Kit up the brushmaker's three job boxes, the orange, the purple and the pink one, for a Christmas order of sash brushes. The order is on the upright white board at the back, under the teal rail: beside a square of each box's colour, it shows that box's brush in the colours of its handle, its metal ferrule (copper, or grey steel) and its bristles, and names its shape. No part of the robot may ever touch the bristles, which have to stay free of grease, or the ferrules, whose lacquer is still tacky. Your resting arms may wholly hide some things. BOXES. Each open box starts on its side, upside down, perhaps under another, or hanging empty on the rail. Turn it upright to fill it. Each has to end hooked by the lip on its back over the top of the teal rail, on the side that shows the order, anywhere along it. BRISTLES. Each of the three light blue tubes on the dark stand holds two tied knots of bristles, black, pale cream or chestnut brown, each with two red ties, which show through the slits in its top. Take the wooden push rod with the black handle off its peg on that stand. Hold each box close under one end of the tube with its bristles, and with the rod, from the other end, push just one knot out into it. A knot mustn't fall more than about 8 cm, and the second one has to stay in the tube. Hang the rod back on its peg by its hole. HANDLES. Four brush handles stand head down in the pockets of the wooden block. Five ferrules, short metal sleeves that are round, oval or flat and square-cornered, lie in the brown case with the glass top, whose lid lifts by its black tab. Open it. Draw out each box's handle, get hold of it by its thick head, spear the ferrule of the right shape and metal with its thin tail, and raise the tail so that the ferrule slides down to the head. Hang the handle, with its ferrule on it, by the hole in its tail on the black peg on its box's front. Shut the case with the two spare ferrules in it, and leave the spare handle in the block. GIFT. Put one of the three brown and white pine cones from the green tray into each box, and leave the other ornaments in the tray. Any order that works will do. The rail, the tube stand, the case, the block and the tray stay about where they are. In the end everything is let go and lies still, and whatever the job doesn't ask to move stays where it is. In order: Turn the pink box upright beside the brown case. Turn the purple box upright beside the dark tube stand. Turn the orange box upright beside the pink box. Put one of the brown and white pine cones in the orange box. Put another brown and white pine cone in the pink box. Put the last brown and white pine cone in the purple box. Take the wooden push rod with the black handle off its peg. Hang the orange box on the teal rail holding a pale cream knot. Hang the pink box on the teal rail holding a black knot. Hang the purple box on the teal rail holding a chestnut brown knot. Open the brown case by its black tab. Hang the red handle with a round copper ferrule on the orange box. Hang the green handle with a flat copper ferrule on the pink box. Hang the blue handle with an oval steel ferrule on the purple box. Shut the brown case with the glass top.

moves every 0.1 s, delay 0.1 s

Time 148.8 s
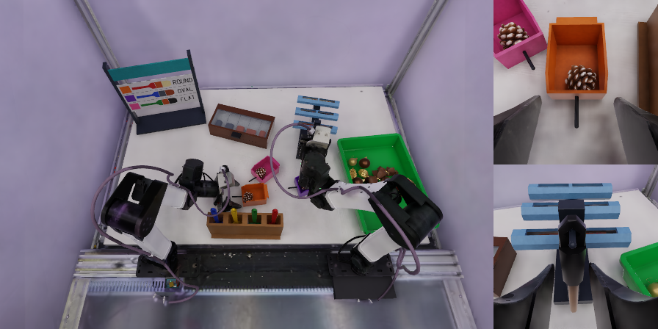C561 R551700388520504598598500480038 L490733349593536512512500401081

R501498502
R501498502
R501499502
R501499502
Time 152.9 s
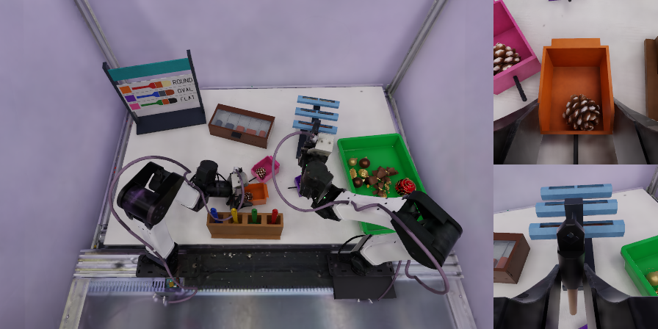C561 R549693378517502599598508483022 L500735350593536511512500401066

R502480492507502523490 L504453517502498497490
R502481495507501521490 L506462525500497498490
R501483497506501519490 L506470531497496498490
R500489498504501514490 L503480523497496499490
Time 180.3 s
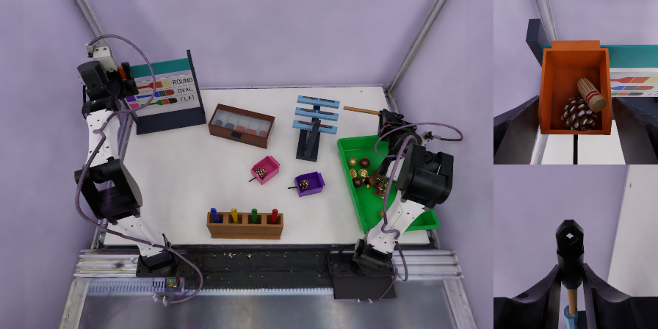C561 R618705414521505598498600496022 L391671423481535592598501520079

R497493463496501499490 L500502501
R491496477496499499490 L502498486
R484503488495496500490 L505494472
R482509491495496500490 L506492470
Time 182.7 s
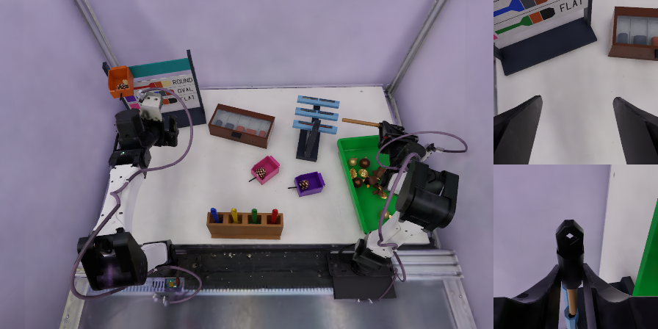C561 R615704402521512597498599489022 L431685387515545588598505481080

L530524490496509502500
L537529487496511502500
L529524490496509502500
L526523490497508502500
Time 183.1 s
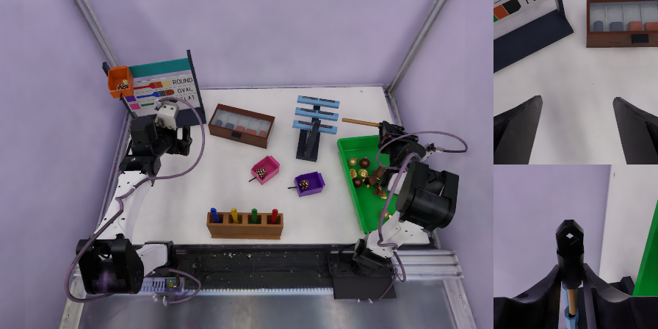C561 R615704402521512597498599489022 L442691383525547584595504470080

L526523491497507502500
L533528487496509502500
L528524490496508502500
L526523491497507502500
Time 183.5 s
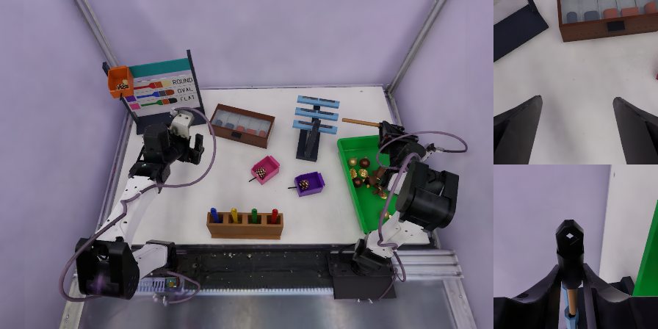C561 R615704402521512597498599489022 L452697379533549580592504460080

L526523491497507502500
L533528487496508502500
L527524490496507502500
L526525490496506502500
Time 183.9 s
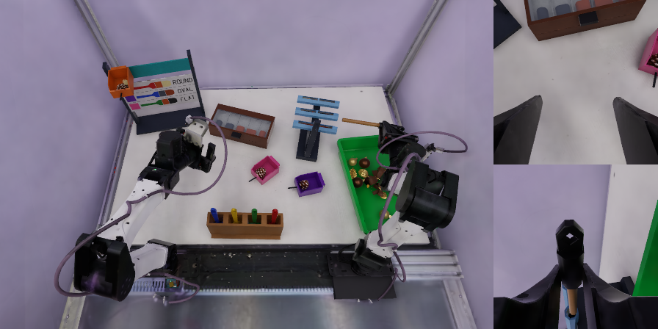C561 R615704402521512597498599489022 L462702375541551576587504450080

L527527491496506502500
L533533488495507502500
L527531490494506502500
L525530491494505502500
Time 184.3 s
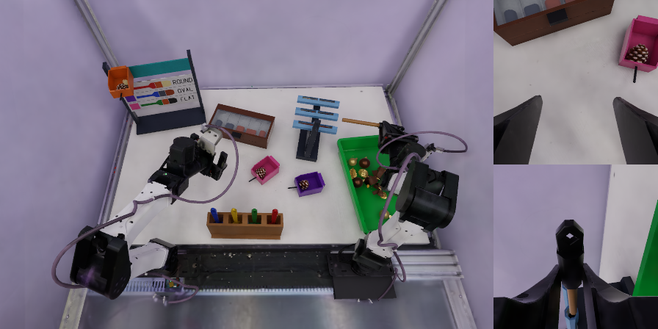C561 R615704402521512597498599489022 L472706371549552571581504441080

L527529492495505502500
L534533488495508502500
L527530489495506502500
L526530492495506502500
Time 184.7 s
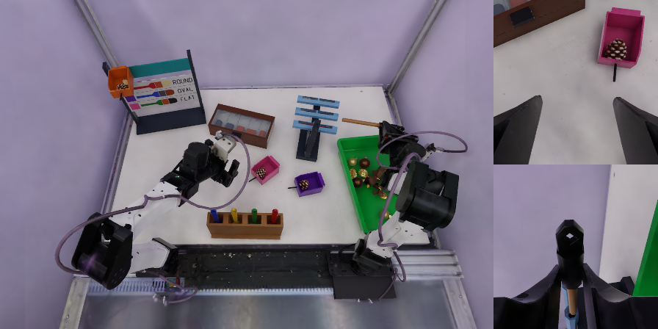C561 R615704402521512597498599489022 L482713367555554564575503434080

L528529494496506502500
L533532493496508502500
L527529493496506502500
L522524499497504501500
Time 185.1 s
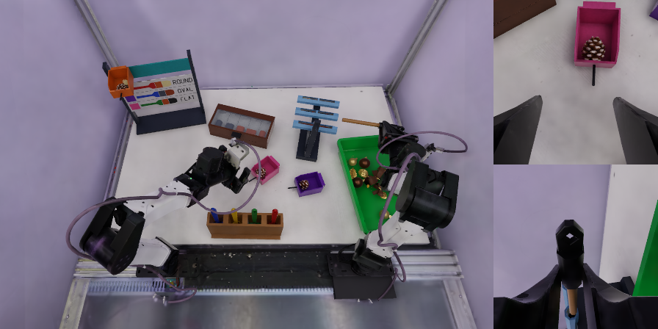C561 R615704402521512597498599489022 L491719364560556557568502427080

L519521504497503501500
L518522505497503501500
L518519505497503501500
L517511508
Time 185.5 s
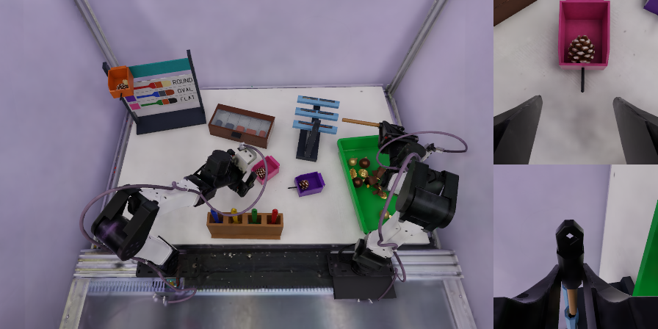C561 R615704402521512597498599489022 L495726364561559553565501424080

L517505510
L515505510
L514507509
L513508508
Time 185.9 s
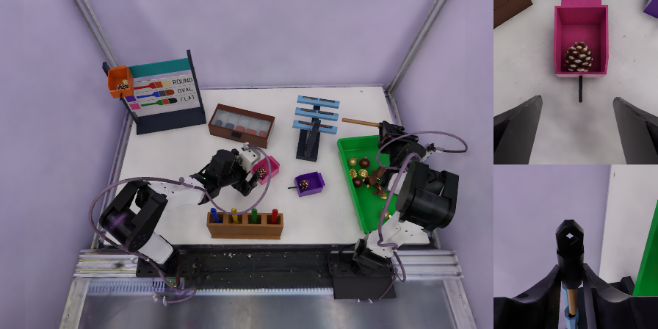C561 R615704402521512597498599489022 L498727365562558553564501423080

L513509508
L511507507
L509506505
L507504504
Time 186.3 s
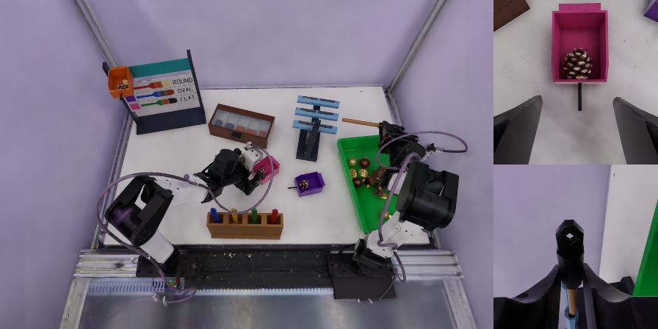C561 R615704402521512597498599489022 L500729367563558552564501423080

L506504503
L505505503
L505505503
L504505503
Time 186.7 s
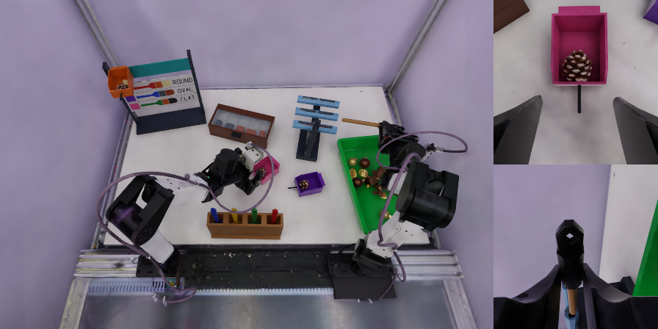C561 R615704402521512597498599489022 L501729367563557552564501423080

L502503502
hold
hold
hold
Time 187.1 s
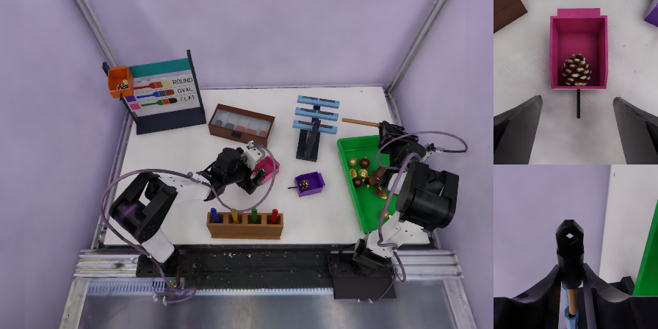C561 R615704402521512597498599489022 L502730368563558552564500423080

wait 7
L506506503500501501507
L512511507500501501507
L512511507500501501506
L513511509
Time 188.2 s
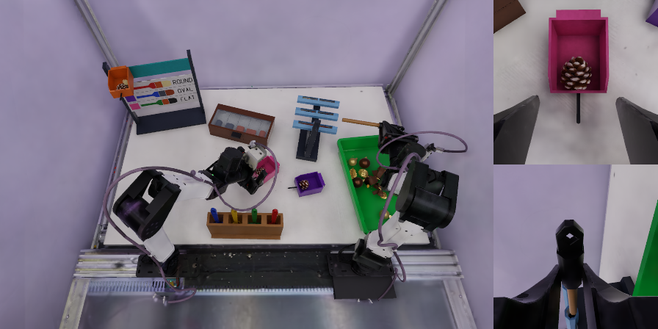C561 R615704402521512597498599489022 L504732369562559551563500423086

L513505510
L515502513503500498500
L512500510503500497500
L509500508502500497500
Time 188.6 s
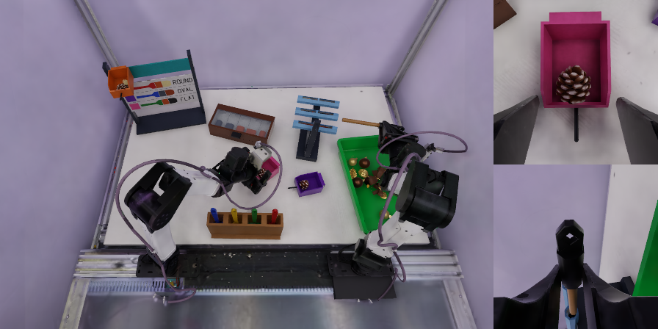C561 R615704402521512597498599489022 L507736371562561550563500422086

L508500508502500497500
L509501508502500498500
L509501508
L509501508
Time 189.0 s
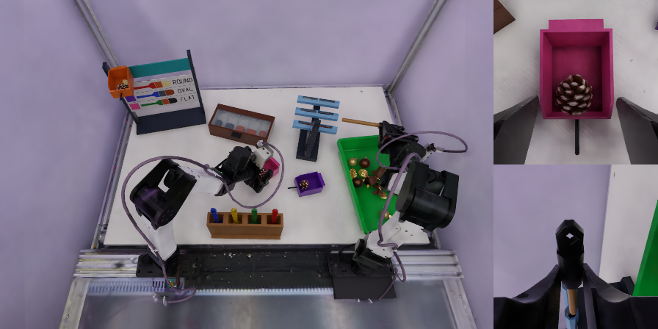C561 R615704402521512597498599489022 L508737372562560550563500422086

L509500507502500498500
L507499506502500498500
L505498504
L503497503
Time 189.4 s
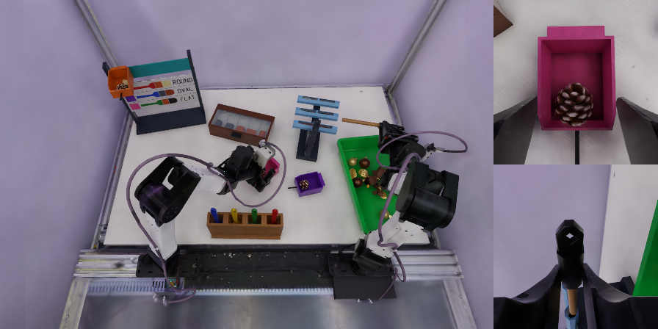C561 R615704402521512597498599489022 L510738374562560550563500422086

L503496503
L503497503
L502497502
L502498502
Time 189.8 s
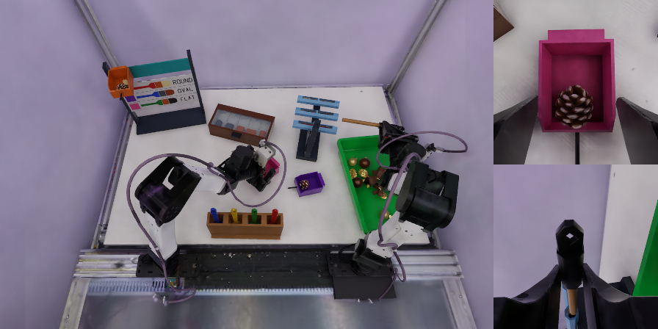C561 R615704402521512597498599489022 L510738374562559551563500422086

hold
hold
hold
hold
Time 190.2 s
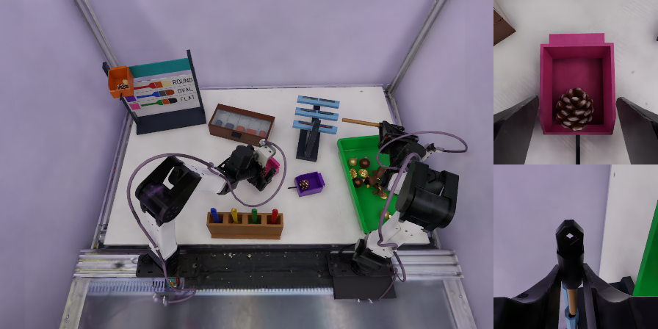C561 R615704402521512597498599489022 L511737375563558551563501422086

L500500499500500500460
L500500499500500500460
L500500499500500500460
L499501499500500500460
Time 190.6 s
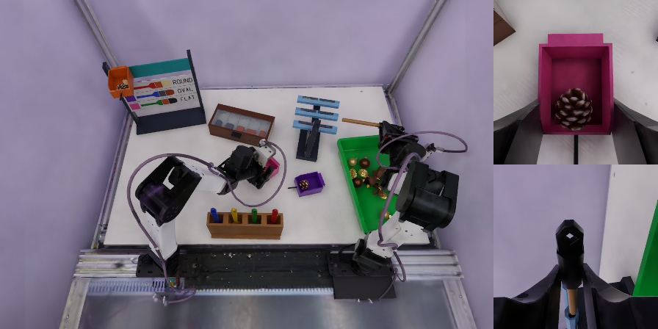C561 R615704402521512597498599489022 L511737375563558551563501422066

L499501500500500500460
L499500500500500500460
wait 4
L499489499
L499478500
L500466503500502500490
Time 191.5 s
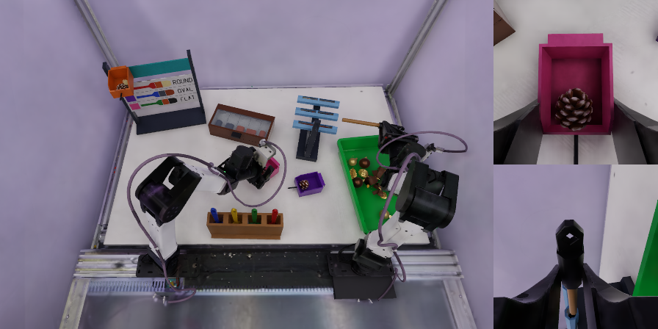C561 R615704402521512597498599489022 L511737374563559551563500422066

L501455507500504500490
L505446525502508499490
L507445537502513500490
L503457544501515501490
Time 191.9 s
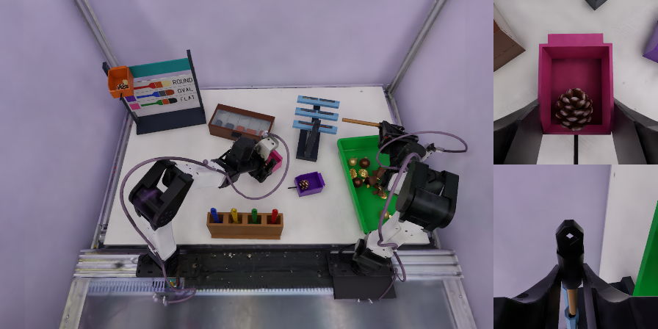C561 R615704402521511597498599489022 L513726379565557550561500421066

L500473540499515503490
L499494530495516505490
L499508511493513506490
L500506514494513505490
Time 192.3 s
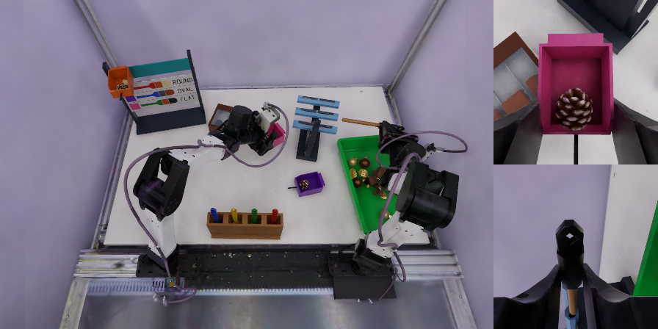C561 R615704402521511597498599489022 L515714396570554547554503416066

L501501520496513504490
L504495533498514502490
L500497525498511502490
L500502522496512502490
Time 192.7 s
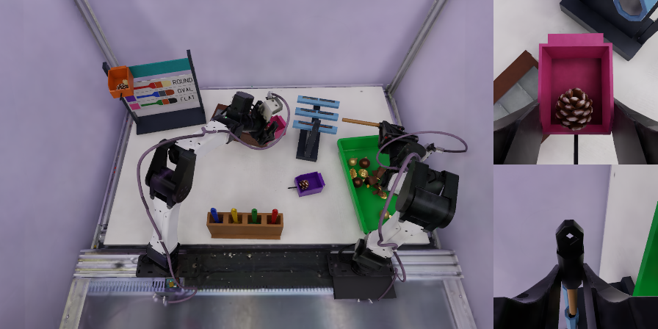C561 R615704402521511597498599489022 L517713406573556540546504411066

L504504520495513502490
L510501526496515501490
L504504516496512501490
L507506501495510502490
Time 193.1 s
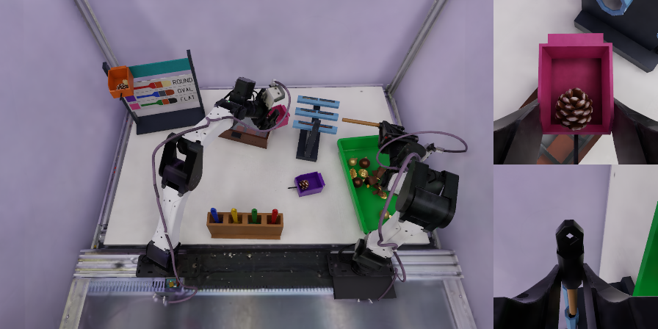C561 R615704402521511597498599489022 L520712418576555535539505408066

L511505490494509502490
L518500491496508501490
L514499491497507500490
L515502486496506501490
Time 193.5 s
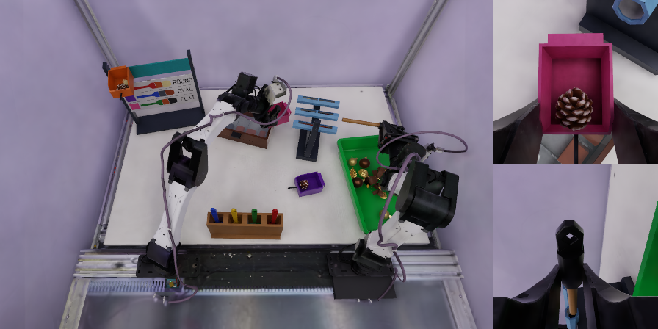C561 R615704402521511597498599489022 L522713421576557531535504407066

L514502484496505501490
L513500487497505500490
L512500489497504500490
L510500490497503500490
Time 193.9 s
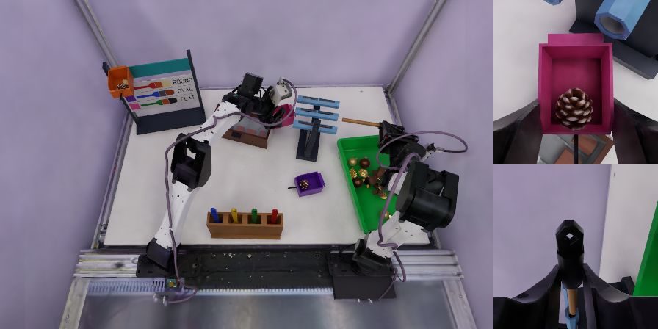C561 R615704402521511597498599489022 L526714419577557528532503405066

L510500491497502500490
L510500490497502500490
L508500492497502500490
L505500493497501501490
